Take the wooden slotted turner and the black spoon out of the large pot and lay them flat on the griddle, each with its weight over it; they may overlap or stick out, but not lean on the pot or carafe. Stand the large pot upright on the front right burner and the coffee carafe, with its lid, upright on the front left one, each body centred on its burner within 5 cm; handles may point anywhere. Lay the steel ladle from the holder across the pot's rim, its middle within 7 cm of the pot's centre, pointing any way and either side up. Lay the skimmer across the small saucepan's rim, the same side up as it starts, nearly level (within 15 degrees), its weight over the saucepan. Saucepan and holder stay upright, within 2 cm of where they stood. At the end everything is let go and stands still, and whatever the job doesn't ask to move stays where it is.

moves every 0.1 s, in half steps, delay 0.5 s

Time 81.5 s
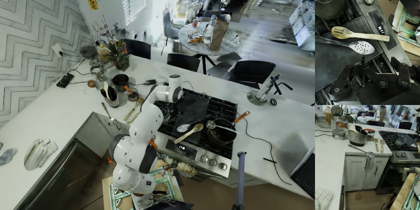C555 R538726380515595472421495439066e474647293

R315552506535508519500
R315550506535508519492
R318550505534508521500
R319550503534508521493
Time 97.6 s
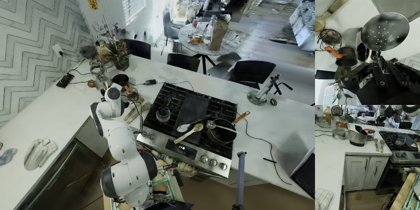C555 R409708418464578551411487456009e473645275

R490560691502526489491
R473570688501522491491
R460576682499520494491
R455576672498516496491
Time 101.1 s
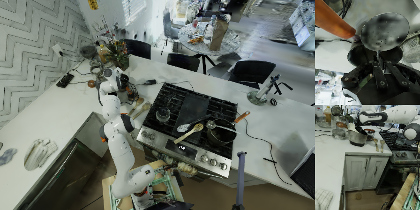C555 R406742496497582557400501493009e439691343

R507500504
R503500502
hold
hold
R499500502500500500521
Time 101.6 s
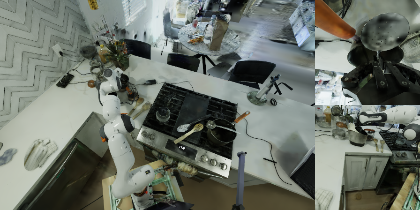C555 R406742497497582558400501494009e439691344

R499500502500500500521
R500500500500500500520
R500502500500500500511
R501504498
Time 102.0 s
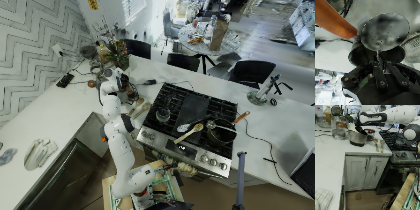C555 R407742497497582558400501494009e439691344

R501504498
hold
hold
hold
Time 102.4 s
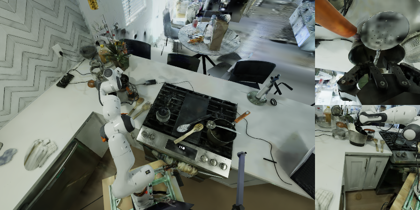C555 R407742497497581558400501494029e439692344

hold
hold
hold
hold
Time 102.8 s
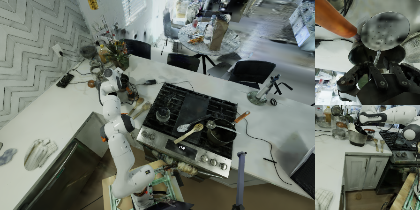C555 R407742497498581558400502494030e439691344

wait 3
R499488494
R499474490
R501438475500500500507
R503404462500500500507
R509380440498500499531
R513370419496500500526
R516386413493500500539
R517406412491500499530
R515440427491500499527
R511466441492500497518
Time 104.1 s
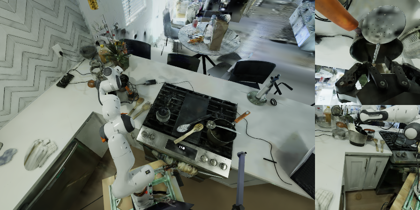C555 R407734497497580560400501494039e439688342

R507488458494500499509
R503500469
R502504478
R500502481
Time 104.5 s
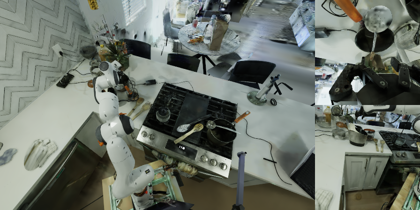C555 R409715489497580561400501494072e441676335

R499498483
R498496485
R498494487
R499496490
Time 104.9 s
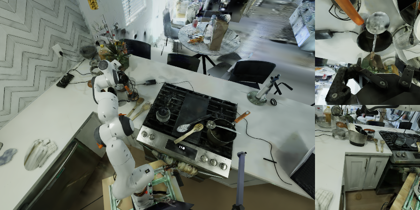C555 R410713485497580559400501494085e442671331

R501498494
R502502497
hold
hold
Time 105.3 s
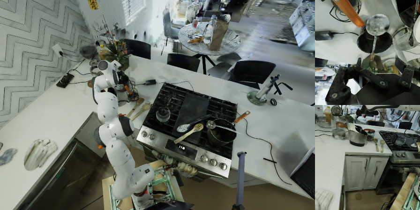C555 R410713484497581559400501494085e442671330

hold
hold
hold
hold
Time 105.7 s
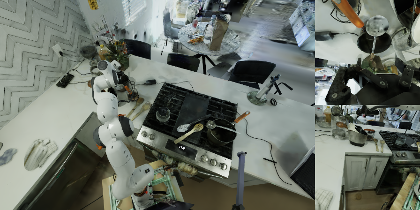C555 R410712483497581558400501494085e442669329

hold
hold
hold
hold
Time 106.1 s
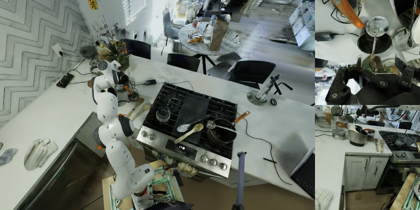C555 R410713482498581558400501494085e442669329

hold
hold
hold
hold
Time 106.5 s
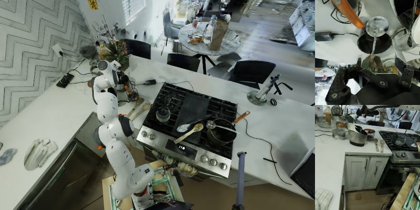C555 R410713482497581558400501494085e442669329

hold
hold
hold
hold
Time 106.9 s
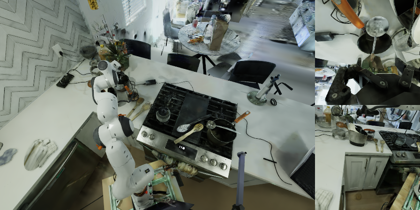C555 R410713482497581558400501494085e442669329

done
